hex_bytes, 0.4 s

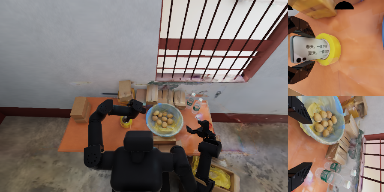R 396 1213 561, -34 58 74, 92 3 40, 108. L -174 1278 659, -46 89 5, -14 -1 -99, 73. Camera 1388, -1 82 57, 100 1 0

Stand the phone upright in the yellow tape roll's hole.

80080080080080080000081180481D800800800B45
